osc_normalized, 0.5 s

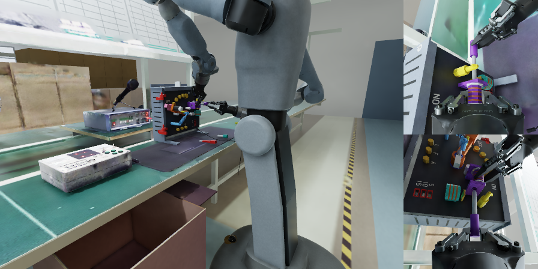R 472 -287 180, 81 54 24, -28 -1 96, 18. L 464 -165 194, 55 -48 -69, -79 -1 -61, 26. Camera -273 801 309, 57 -79 -24, -81 -59 0

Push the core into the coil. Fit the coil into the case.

[-0.001, 0.006, -0.002, 0.000, 0.002, 0.004, 1.00, 0.032, -0.001, -0.041, 0.000, 0.000, 0.000, 1.00]
